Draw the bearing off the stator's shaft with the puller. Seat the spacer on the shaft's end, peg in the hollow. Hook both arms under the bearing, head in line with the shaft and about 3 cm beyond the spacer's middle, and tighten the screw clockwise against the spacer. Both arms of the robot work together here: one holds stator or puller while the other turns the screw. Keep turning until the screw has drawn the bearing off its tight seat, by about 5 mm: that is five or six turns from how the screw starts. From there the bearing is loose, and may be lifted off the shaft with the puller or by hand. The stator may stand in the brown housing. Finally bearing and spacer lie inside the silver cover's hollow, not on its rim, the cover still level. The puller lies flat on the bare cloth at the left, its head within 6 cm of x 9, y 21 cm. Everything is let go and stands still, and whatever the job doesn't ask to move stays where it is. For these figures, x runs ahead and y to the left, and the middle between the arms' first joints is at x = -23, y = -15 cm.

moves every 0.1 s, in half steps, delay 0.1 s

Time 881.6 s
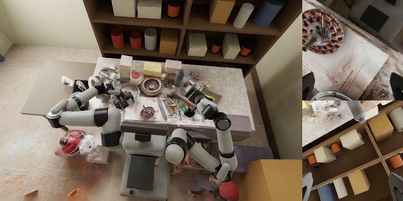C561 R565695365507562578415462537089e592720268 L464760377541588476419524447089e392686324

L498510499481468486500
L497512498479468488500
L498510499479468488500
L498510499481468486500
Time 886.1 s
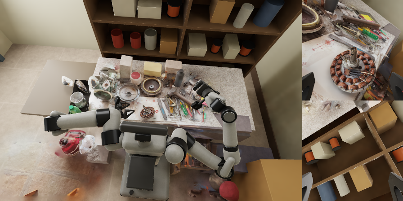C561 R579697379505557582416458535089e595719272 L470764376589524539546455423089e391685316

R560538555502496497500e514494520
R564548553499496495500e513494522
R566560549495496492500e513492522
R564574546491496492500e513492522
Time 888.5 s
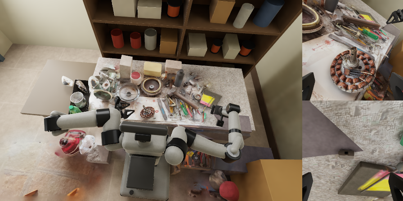C561 R631783377509594533403500526089e603714289 L470764376589524539546455423089e391685316

R500504496
R500504496
hold
hold
hold
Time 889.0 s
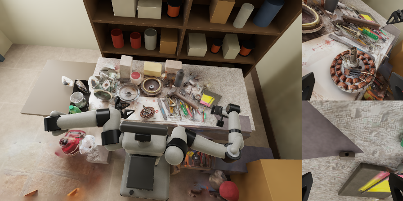C561 R631784377509594533403500526089e603714289 L470764376589524539546455423089e391685316

hold
R504514505500504500463
R508522510500506500463
R513522513501506498478
R513500517503504495500
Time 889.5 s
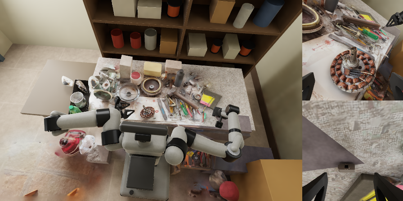C561 R631789375507595531404498529052e604713290 L470764376589524539546455423089e391685316

R510496518503502495492
R507504516504500498491
R506508513501500498495
R506504513
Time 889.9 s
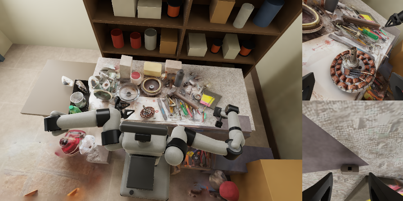C561 R632791377509595531405500530041e605710293 L470764376589524539546455423089e391685316

R506500518
R507500516
R504498512
R504494509
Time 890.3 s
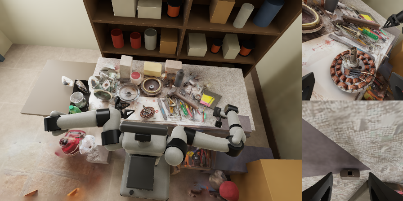C561 R633793378509595530405500530041e605707296 L470764376589524539546455423089e391685316

R502492508e500504496
R502494508
R502494508
R500496504e500506496
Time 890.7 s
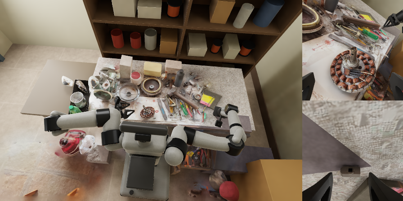C561 R633793378510595531405500530041e605706297 L470764376589524539546455423089e391685316

R500496507
R499496506
Re499506495
hold
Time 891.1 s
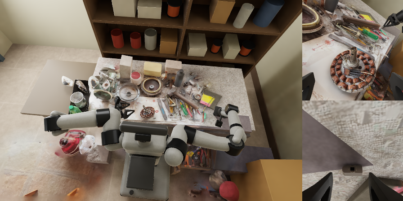C561 R634792379510594532405500530041e605706297 L470764376589524539546455423089e391685316

R497502498
hold
hold
hold
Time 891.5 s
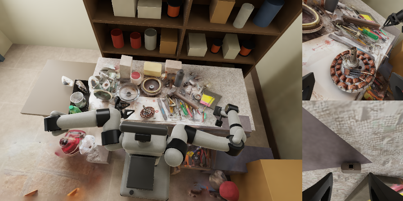C561 R634792379510594532405500530041e605706297 L470764376589524539546455423089e391685316

hold
hold
hold
hold
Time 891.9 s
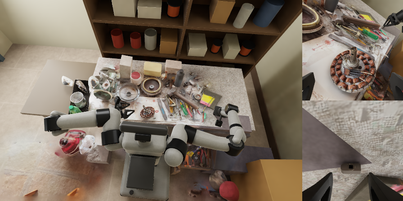C561 R634792379510594532405500530041e605706297 L470764376589524539546455423089e391685316

R501506503501502498500
R501512505
R501512510
R507496519
R508500517504500498500
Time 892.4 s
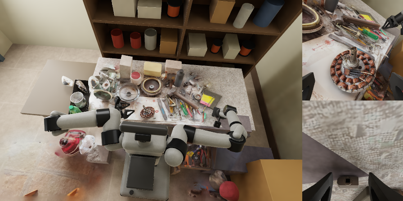C561 R633795380510594531405500531041e606701301 L470764376589524539546455423089e391685316

R506518501
R501522494
R504510498500502500460
R505496508503500499460
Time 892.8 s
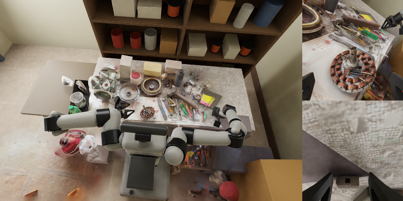C561 R633797380510594531405500531034e605699304 L470764376589524539546455423089e391685316

R504498505503500499474
R505498503503502499476
R504498505502502501476
R504498505502500501476
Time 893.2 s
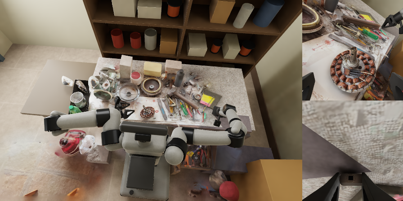C561 R633796381511594532405500531025e605698304 L470764376589524539546455423089e391685316

hold
hold
hold
hold
hold
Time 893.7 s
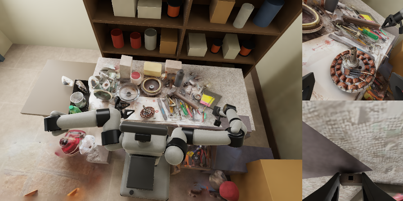C561 R634796381510594532405500531025e605698304 L470764376589524539546455423089e391685316

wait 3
R500476500
R498454499
R478428510
R471436520506500501490
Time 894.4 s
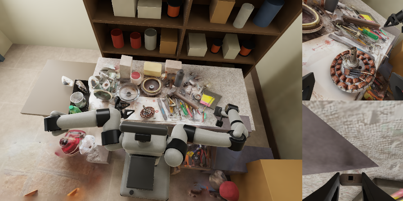C561 R635791380512595530405502531025e606701300 L470764376589524539546455423089e391685316

R467440496
R448448466492500502490
R423424484
R426416488
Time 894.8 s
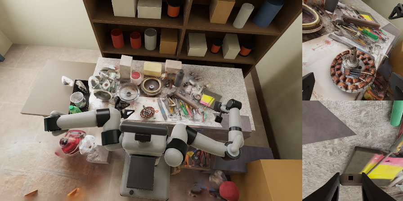C561 R627775381512594532405501532025e603715291 L470764376589524539546455423089e391685316

R431412491
R459444498
R486488496
R496512491
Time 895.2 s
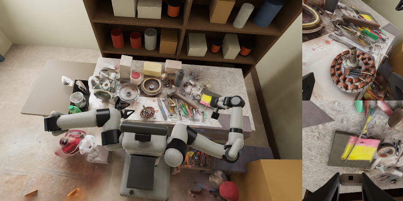C561 R617759381511593535405499532025e602717288 L470764376589524539546455423089e391685316

R495510492
R496508495
R496508495
R496504495
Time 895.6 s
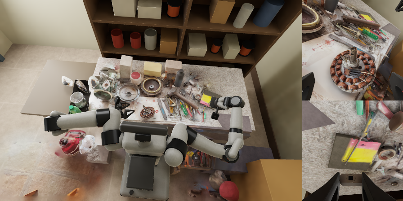C561 R616760380511594533405500532025e602717288 L470764376589524539546455423089e391685316

hold
hold
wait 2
R498500503501502503490e500500500
R492502509503504507490e501502503
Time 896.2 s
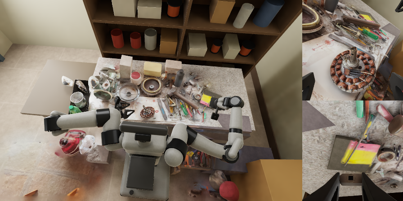C561 R616761380511594533405500531025e602717288 L470764376589524539546455423089e391685316

R485502521506508513490e499504506
R480500537511514521490e499508509
R474492550515518525490e499508513
R469490558515522530490e499510518
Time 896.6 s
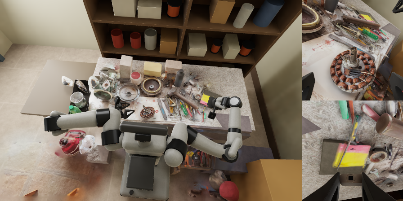C561 R611763383502594535407489536025e602718290 L470764376589524539546455423089e391685316

R462492563514524534490e498512522
R456486572514528539490e497512524
R450482578512530545490e496512530
R442480580509530547490e494512536
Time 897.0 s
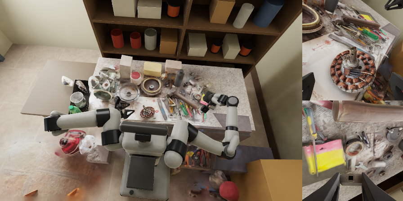C561 R601764395485589543421463549025e601721294 L470764376589524539546455423089e391685316

R435480580502530550490e492510540
R423478580497530552490e491508546
R417476578491528553490e489506549
R404476573484524553490e488502554
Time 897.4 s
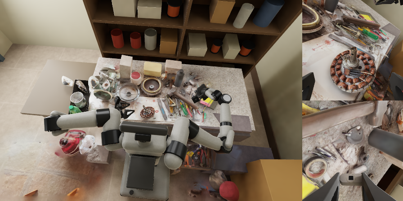C561 R584763410462580546451440563025e599723302 L470764376589524539546455423089e391685316

R396480563478522552490e485498556
R382480552471516548490e484494558
R374486538464510544490e481490561
R366486524459506541490e479486562
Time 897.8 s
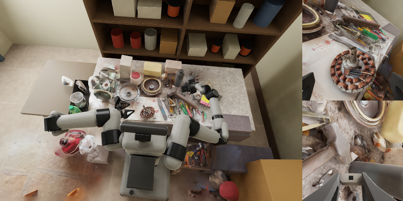C561 R559762420439571537482443580025e596724313 L470764376589524539546455423089e391685316

R364486508454502533490e477480561
R363490491451496526490e475476560
R367490476450492521490e475472557
R377494460449490514490e475470553
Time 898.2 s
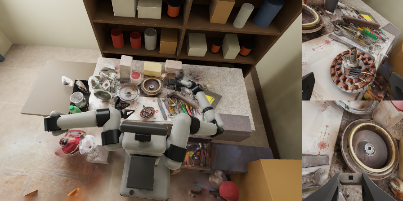C561 R529762418423563511491472596025e591720325 L470764376589524539546455423089e391685316

R390496447451488508490e475468548
R404498439452488501490e477468542
R422502436455488496490e477468538
R436502435460488492490e478468533
